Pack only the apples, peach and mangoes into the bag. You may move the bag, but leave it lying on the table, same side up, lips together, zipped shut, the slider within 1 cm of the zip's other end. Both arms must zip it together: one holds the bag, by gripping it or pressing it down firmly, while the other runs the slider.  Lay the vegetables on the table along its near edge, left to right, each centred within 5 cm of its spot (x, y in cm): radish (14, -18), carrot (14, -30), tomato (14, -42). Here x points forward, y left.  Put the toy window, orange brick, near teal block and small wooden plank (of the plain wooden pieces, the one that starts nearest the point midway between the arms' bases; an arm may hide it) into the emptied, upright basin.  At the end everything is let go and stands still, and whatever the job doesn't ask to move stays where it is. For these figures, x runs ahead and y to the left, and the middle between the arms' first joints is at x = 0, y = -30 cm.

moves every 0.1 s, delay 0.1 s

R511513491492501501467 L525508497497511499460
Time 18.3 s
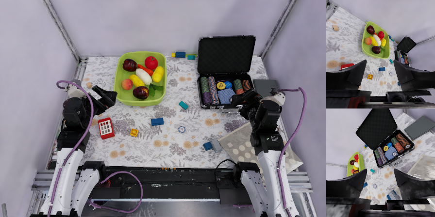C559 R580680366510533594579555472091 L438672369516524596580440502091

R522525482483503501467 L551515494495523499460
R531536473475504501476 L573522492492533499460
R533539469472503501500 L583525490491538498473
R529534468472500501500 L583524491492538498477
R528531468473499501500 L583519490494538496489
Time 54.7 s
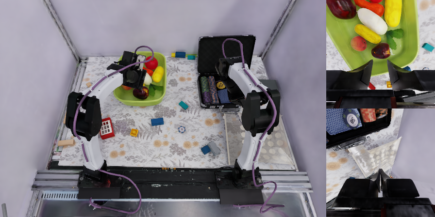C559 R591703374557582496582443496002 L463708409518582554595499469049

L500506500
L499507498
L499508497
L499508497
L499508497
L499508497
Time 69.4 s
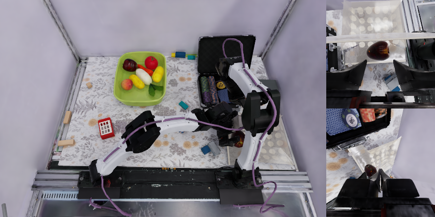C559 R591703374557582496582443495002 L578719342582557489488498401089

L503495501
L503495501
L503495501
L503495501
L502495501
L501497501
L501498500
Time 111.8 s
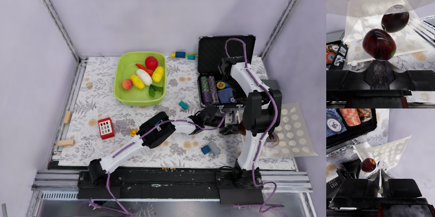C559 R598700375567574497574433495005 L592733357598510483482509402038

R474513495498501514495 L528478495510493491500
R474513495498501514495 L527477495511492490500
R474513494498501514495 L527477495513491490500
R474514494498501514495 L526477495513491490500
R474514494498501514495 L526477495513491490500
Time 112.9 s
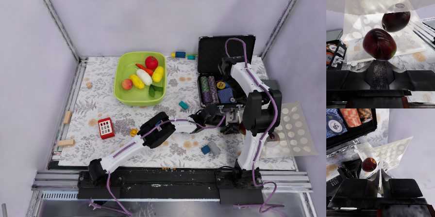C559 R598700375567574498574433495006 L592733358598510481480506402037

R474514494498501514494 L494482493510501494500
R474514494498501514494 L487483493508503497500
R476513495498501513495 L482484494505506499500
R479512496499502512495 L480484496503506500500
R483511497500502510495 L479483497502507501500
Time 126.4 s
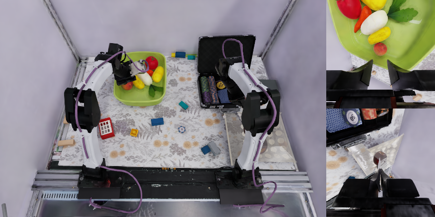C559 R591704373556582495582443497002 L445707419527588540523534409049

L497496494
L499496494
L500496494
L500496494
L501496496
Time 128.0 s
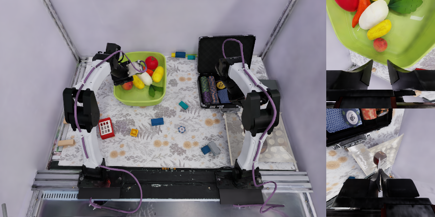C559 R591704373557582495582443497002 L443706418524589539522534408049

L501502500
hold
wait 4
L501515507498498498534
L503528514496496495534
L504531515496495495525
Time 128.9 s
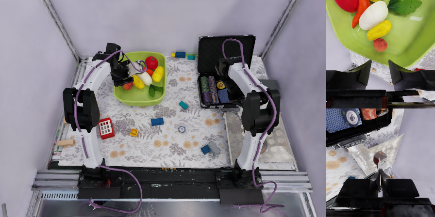C559 R591704373557582495582443497002 L443706418525589538522533408070

L503543520494494494500
L503544520495494494500
L502536519496494495500
L501531518498495496500
L499526517499496497500
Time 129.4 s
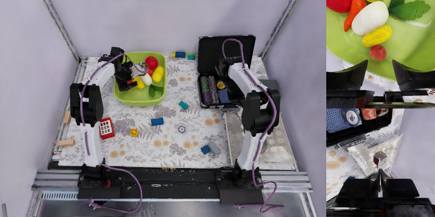C559 R591704373557582495582443497002 L446719422529590534526527407083

L499524516500496497500
L498521513500497498500
L497521511500497499500
L497520510499497499500
L496522509499497499500
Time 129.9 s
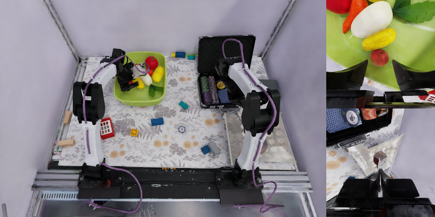C559 R591704373557582495582443497002 L447723425530589535527528408083

L496525507498497499500
L496525507498497499500
L496524506498497499500
L496523505497497499500
L495522503497497500500
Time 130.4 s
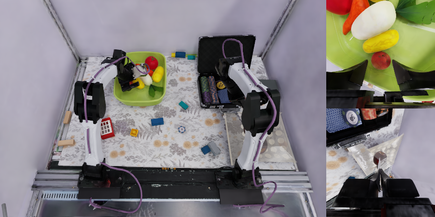C559 R591704373557582495582443497002 L447725427530588536527529408083

L495520502497497500500
L495517502497497500500
L495516502497497500500
L495516502497497500500
L495515502497497500500
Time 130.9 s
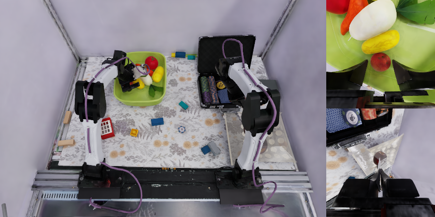C559 R591704373557582495582443497002 L447728427530588535528527408083

L496508502
L498500503
L499498502
L500498501
L500498501
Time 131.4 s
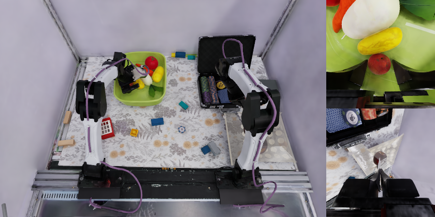C559 R591704373557582495582443497002 L446731427530589534530525408083

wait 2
L500499501501500500471
L500499500501500500471
L500500500501500500479
L500500499500500500489
L500500499500500500489
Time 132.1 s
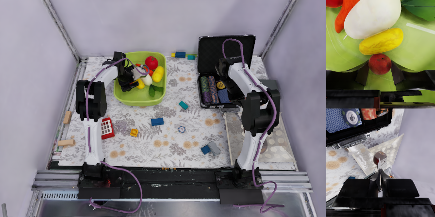C559 R591704373557582495582443497002 L446731428530589535530526408066

L499501498500500500489
L499501498
L499501498
L499493495
L498486492
L502466484
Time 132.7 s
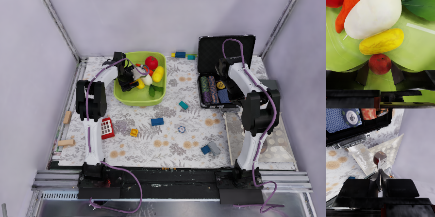C559 R591703373557582495582443497002 L446731428530589535530526408066

L506447476
L520428465
L532417460
L548421453501502500490
L556431449500504499490
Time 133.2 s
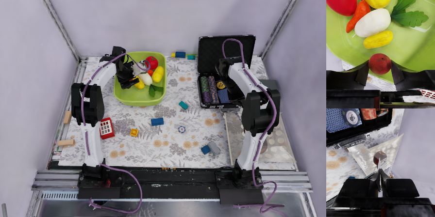C559 R591703373557582495582443497002 L451714421530588536530527409066

L559449447500507496490
L559461446501510493490
L562474445502514490490
L566485443502518488490
L572490446503521485490
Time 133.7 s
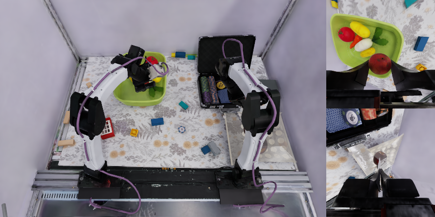C559 R591703373557582495582443497002 L475700403539586532519527406066

L576492448504522483490
L577491448504523481490
L577490448504523480490
L577489447503524479490
L576490446503524479490
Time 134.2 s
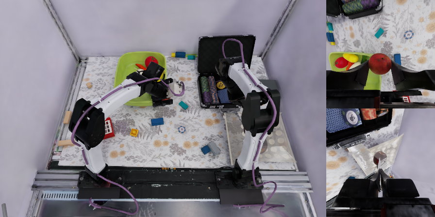C559 R591703373557582495582443497002 L502703383558579519496526404066

L576491445502524479490
L576491444501524479490
L577493445500525480490
L578500446500525481490
L571511456499522486490
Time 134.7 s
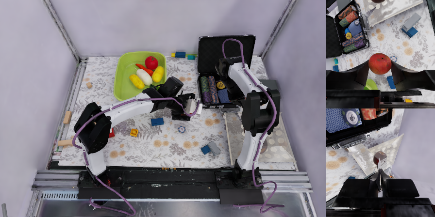C559 R591703373557582495582443497002 L529703363576565501475532409066

L563515466499519489490
L556509479500515490490
L553499488502513489490
L551497491503512490490
L550500490503512491490
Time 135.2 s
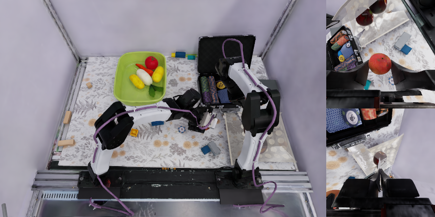C559 R591703373557582495582443497002 L549713354579559485460532414066

L548505489503513493490
L546509488503513494490
L545511489504513495490
L543512489503512495490
L537511488503511497490
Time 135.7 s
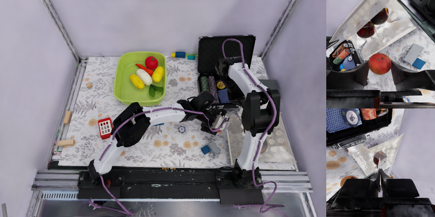C559 R591703373557582495582443497002 L565718353581555479454536419066

L530511488502510498490
L525509488501508499490
L523508489501508499490
L522509489500507500490
L522510488500507500490
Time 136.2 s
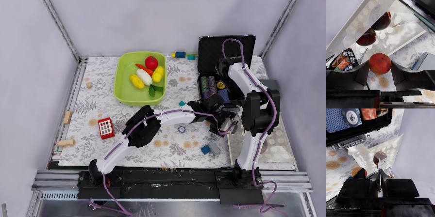C559 R591703373557582495582443497002 L576722353580554475450539423066

L521512488500506501490
L520514487500506501490
L515510488500506501490
L508506489500505501490
L503502490500504501490
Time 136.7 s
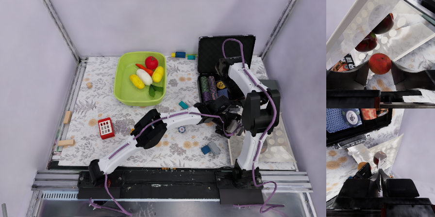C559 R591703373557582495582443497002 L583727352579555473447539424066

L502498492500504500490
L504497492500504499490
L504496492501504499490
L504497493501504498490
L502501493500503499490
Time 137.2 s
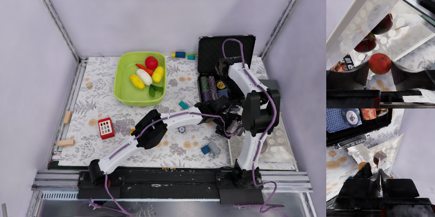C559 R591703373557582495582443497002 L583726352578555472446539425066

L501504495
L500504498
L499504500
hold
hold
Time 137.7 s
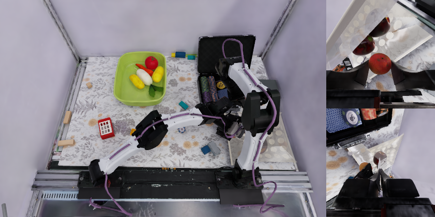C559 R591703373557582495582443497002 L584727350578555470444539427066

hold
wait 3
L500499501500500500517
L499499501500500500517
L500499501500500500514
L500498501
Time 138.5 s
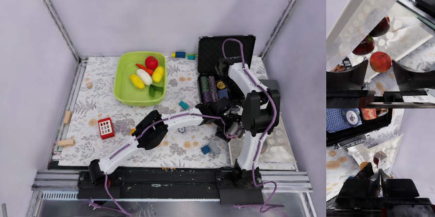C559 R591703373557582495582443497002 L584727350578555470444539427081

hold
L500499501
hold
L501494501494498498500
L502490501488497497500
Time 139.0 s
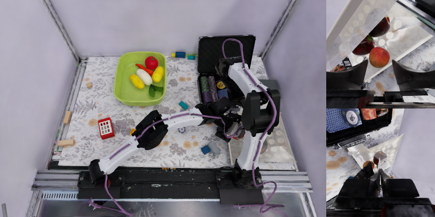C559 R591703373557582495582443497002 L584727350578555470444539427081

L503490501484496495500
L504491500481496494500
L502496502481495494500
L502497503482495494500
L503497502483496494500
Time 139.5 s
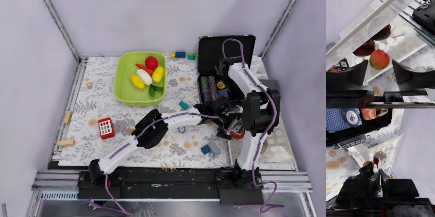C559 R591703373557582495582443497002 L585726349582545464449529419081

L505496501483496493500
L505496501483496493500
L504502501483496494500
L502505502487497496500
L502506502491497498500
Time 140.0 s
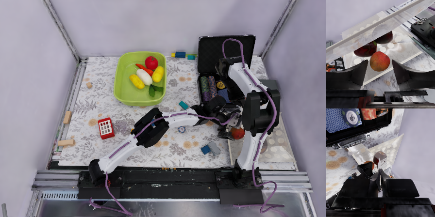C559 R591703373557582495582443497002 L586724349586531461454518413081

L500507502494498500500
L499507502496498501500
L499509502497499501500
L498510502
L498510502
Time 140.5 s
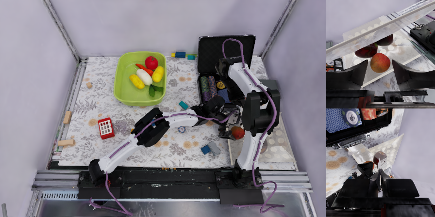C559 R591703373557582495582443497002 L587724349588527460455515412081

L498509502
L499505502
hold
hold
L501498500
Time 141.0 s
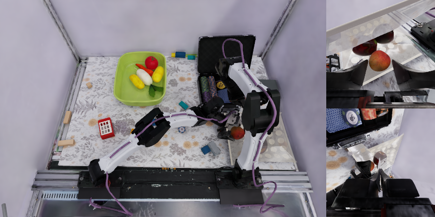C559 R591703373557582495582443497002 L586726349588528460456512411081

hold
L501498500
hold
L501498500
hold
L501498500
L501498500
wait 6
L500498501501499500473
L500499501501499500473
L500498501501499500480
L500499502501499500490
L500499501500499500490
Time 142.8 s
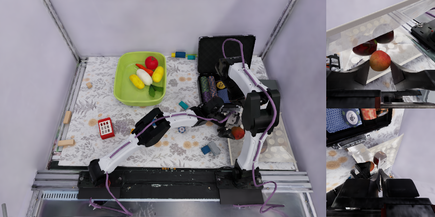C559 R591703373557582495582443497002 L586726349588528461456512411065

L500498501500500500490
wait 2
L504497496500503497490
L509495491500506494490
L513493487499508491490
L516492485499511489490
L515496481498512489490
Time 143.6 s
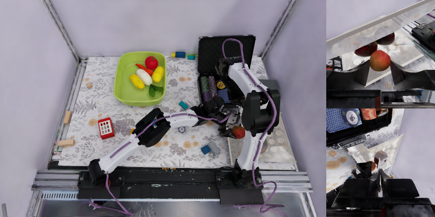C559 R591703373557582495582443497002 L588725350588525460455515412065

L513498476497512490490
L510500471497512491490
L509500468497512492490
L508499468498511492490
L508499469498510493490
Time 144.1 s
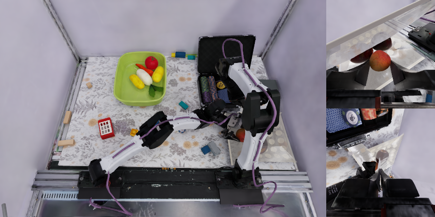C559 R591703373557582495582443497002 L592725344586516451449519416065

L506500472498509494490
L505502474498508494490
L504502473498508495490
L503501475499508496490
L503501474499508497490
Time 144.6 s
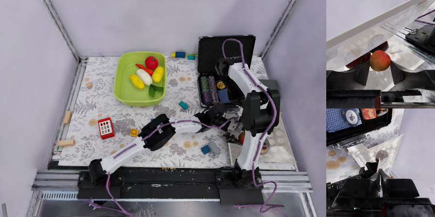C559 R591703373557582495582443497002 L594726340585511448447522418065

L503503474498508497490
L503504475498507497490
L503505475498507497490
L502504479498507498490
L501503482499506498490
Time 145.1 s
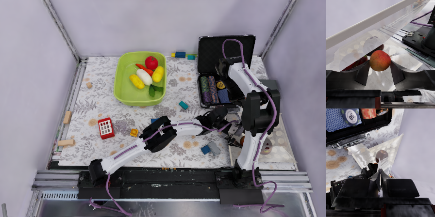C559 R591703373557582494582443497002 L595726336583509445444523420065

L501503487499505499490
L500502490499504499490
L500502491499503499490
L501502491499503499490
L501502492499503499490
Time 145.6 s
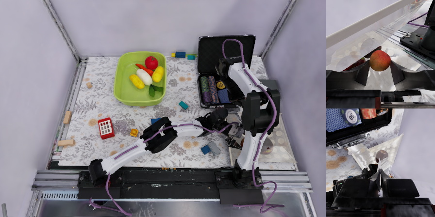C559 R591703373557582494582443497002 L596726334582508443443524422065

L501503493
L500502495
hold
L500499502
L500499503
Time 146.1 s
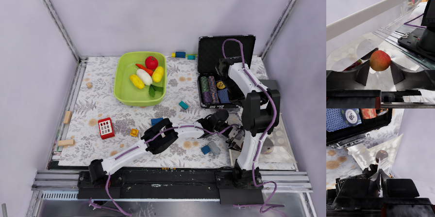C559 R591703373557582494582443497002 L596727331580507440440523423065

L500499503
L500499503
L500499503
L500499503
L500499503
L500499503
L500499502
hold
L500499501500499500515
L500499500500500500515
L500499501500500500513
R498502500
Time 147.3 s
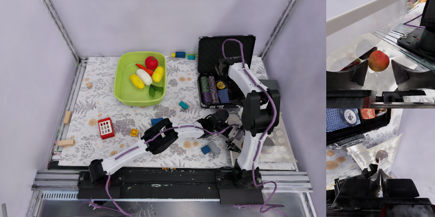C559 R591703373558581495581442498002 L596727331579507439440523424077

R497502500
R498502500
R498502500
R498502500 L497498506502500501500
R498501500 L494497512504501503500
R498501500 L491496517506502504500
L489491522508503504500
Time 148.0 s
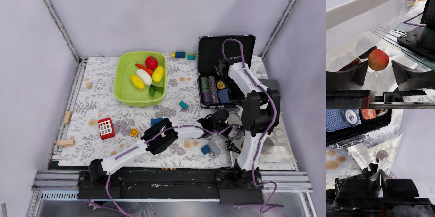C559 R591703373557582495582443497002 L595729332579509440439522424078

L488485524508502503500
L487483523506500503500
L487483522503497503500
L488484522501493503500
L489486521500491503500
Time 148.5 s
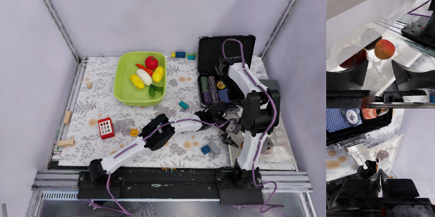C559 R591703373556582495582443497002 L592729341580517442440522423078

L490487521500490503500
L493484519500491501500
L496484514500493500500
L496484512500494500500
L496484511500495500500
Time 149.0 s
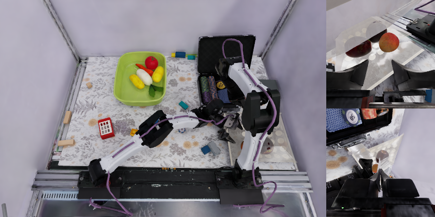C559 R591703373556582495582443497002 L588730347584520450446519418078

L495484512500494500500
L495484513500494500500
L494484514500494500500
L495484513500494499500
L496484509500496499500
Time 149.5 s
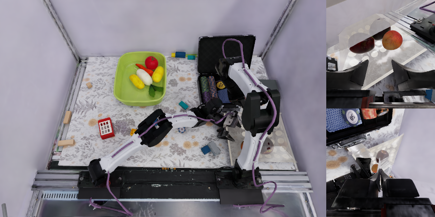C559 R591703373556582495582443497002 L587730350586522454451517415078

L497484506501497499500
L498484504
L498484503
L498484503
L498484502
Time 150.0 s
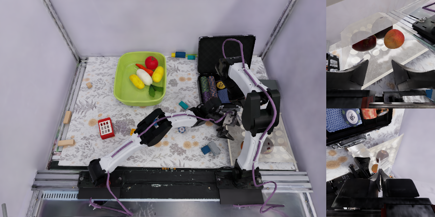C559 R591703373556582495582443497002 L587730351587522457453516413078

L499487502
L499493501
hold
L499507499
L499508498
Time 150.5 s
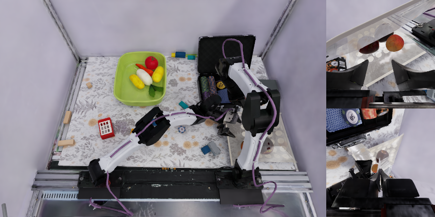C559 R591703373556582495582443497002 L587724352588521458454519413078

L500507498
L500506498
L500506499
L500506499
L500506499
L500505499
L500505499
L500505499
L500505499
L500505499
L500505499
L500504500
L500504500
L500504500
L495503502499500500471
L490501504498500499471
L477497508500500499478
L464492513502500499500
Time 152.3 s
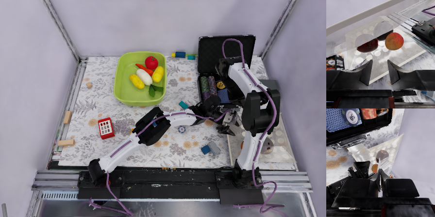C559 R591703373556582495582443497002 L585728352588522458454517413050

L456476518505500497500
L452466522509500496500
L453461522511500496500
L455455517512501495500
L452447511510499500500
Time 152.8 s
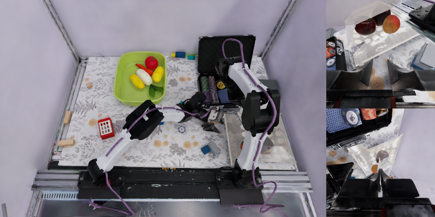C559 R591703373557582495582443496002 L568730359588527461456516412050

L447442508508497504500
L442437507504492509500
L438436510502486514500
L436446517496477517500
L434459521491470519500
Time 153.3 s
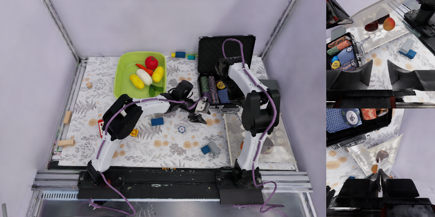C559 R591703373557582495582443496002 L549711363589536471463518409050

L436476526486464518500
L440488529482460517500
L445492531481458514500
L448490532482456511500
L449486532483455508500
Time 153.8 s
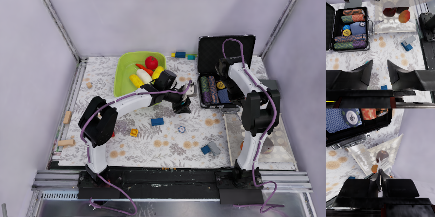C559 R591703373557582495582443496002 L527703373586551501501500400050

L449481533484454505500
L450479533485453502500
L449480533486453501500
L449483532487453500500
L449485532488452499500
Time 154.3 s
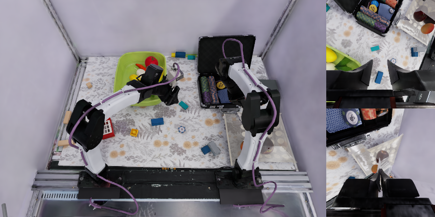C559 R591703373557582495582443496002 L510700385573560533551484415050

L449486532489452497500
L448486532490451495500
L448487533492451494500
L448487533494451493500
L448489533496451492500
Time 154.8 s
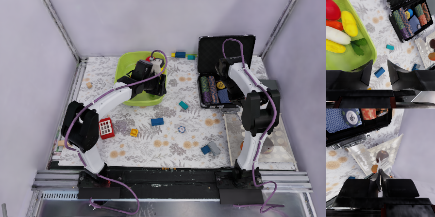C559 R591703373557582495582443496002 L492699397549566557586474457050

L449491533498451492500
L449495534501450491500
L449501534502450491500
L450510534503449490500
L450520534504449490500
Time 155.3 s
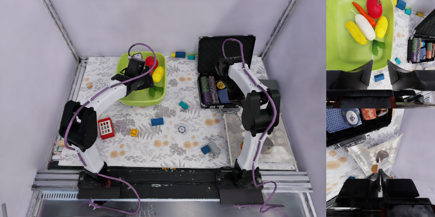C559 R591703373557582495582443496002 L476700407518567572594466508050

L450528535504449491500
L449530534505449491500
L462517526506462494500
L474502518508474496500
L487488512509485497500
